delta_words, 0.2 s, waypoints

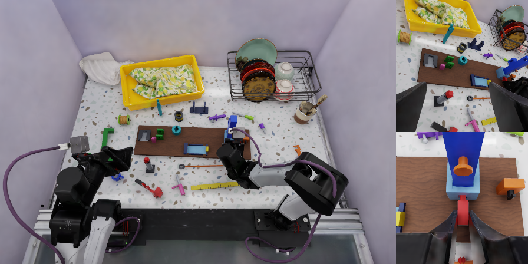R 137 923 444, 2 44 90, 100 0 -3, 14. L -248 709 327, 19 19 96, 88 -47 -8, 85. Camera 966, 0 87 49, 100 -1 0

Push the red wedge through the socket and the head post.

R right 0 open 23 L tipaway 0
